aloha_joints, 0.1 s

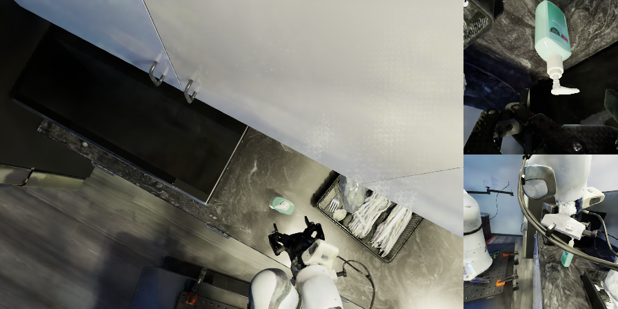R joints 29 -28 -50 -152 22 157 -72, 488 -116 235, 53 31 -79, -50 86 0, 87. Camera 490 60 1551, 10 3 -99, 29 -96 0
[0.498, -0.483, -0.876, -2.660, 0.376, 2.736, -1.261, 1.00]

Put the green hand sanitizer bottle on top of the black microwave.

[0.563, -0.445, -0.907, -2.630, 0.416, 2.754, -1.271, 1.00]
